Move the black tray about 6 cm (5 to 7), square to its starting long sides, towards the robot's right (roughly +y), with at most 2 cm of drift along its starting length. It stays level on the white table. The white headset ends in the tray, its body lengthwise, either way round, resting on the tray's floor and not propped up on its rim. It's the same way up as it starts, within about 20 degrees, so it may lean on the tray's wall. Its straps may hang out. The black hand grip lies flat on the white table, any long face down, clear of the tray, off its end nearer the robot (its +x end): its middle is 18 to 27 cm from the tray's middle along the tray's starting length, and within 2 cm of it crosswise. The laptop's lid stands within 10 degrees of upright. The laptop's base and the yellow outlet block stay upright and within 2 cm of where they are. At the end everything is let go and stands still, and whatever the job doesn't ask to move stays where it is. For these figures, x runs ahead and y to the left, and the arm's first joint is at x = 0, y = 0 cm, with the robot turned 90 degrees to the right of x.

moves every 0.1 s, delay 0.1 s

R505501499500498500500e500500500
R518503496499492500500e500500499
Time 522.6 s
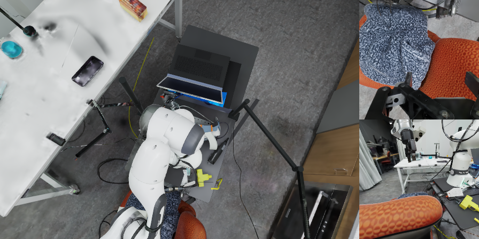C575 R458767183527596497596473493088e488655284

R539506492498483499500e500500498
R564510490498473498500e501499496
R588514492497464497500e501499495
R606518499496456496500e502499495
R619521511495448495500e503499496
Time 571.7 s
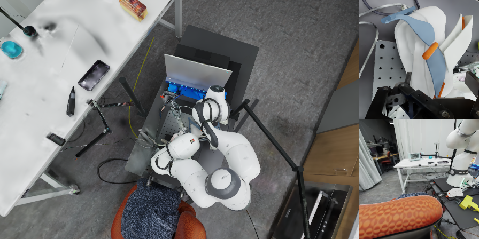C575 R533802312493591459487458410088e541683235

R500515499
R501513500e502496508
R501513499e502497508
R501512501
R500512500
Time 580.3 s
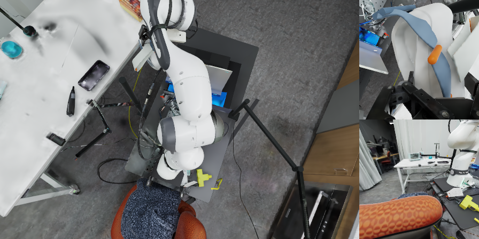C575 R454700393458590488411457484080e501656284

R414538554502521492490e428507530
R406546556502525494490e422514530
R387557558503530496490e412523530
R415547545503523495490e430520522
R409559541504524494490e424529520
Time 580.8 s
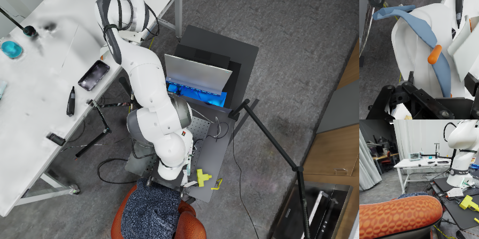C575 R413714408461592498408461509080e475659294

R406569539504527496490e421537517
R395582537505531499490e416547514
R426566529504523498490e436539511
R429575525505523498490e436546508
R433579522505525500490e440551505
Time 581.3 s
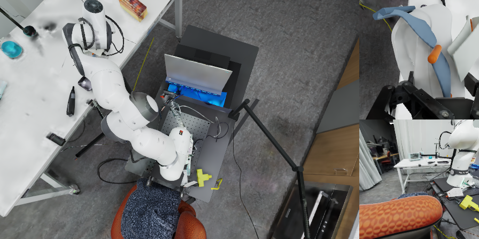C575 R374739414464593511414463535080e447672297

R432585518505528502490e441556502
R436591513505527502490e444560499
R447588510506524502490e450560498
R463577511506521502490e460554498
R479559513506517502490e472543499
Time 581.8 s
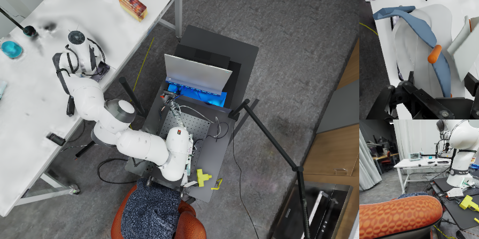C575 R346771412467592522429460558080e427690296

R493536517505513502490e484528502
R503515519504508502490e494514505
R510501520503505502490
R513495519503504501490
R515494519503503501490
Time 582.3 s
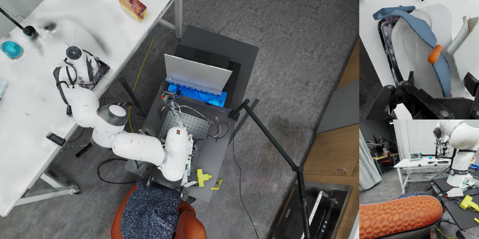C575 R338784411468591528436458564080e420701294

R515496518503503501490
R515498517502503500490
R514500514502502500490
R510501508
R505501503
